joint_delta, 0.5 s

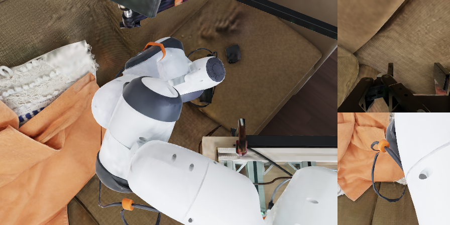R joints -24 81 -40 -104 132 129 -153, 528 241 222, 23 44 -87, -97 7 -22, 61. Camera -24 213 1424, 36 1 -93, 1 -100 0

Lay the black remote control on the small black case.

R521519486556366395523500
